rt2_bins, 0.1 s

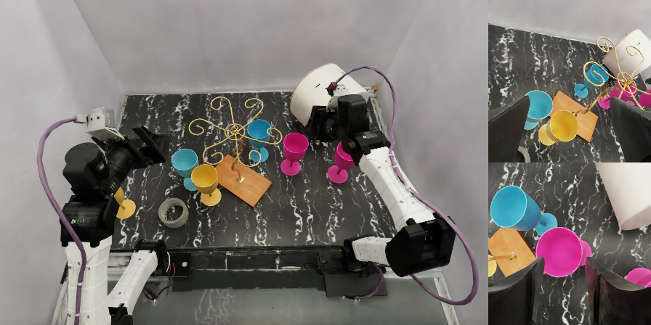R 356 -189 246, 77 33 -55, 21 -94 -26, 46. L 221 247 400, 96 -24 -16, -16 -90 40, 88. Camera -185 8 959, 51 2 -86, -1 -100 -3

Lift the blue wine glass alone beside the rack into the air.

0 134 134 122 122 130 137 123 128 128 128 128 128 128 0
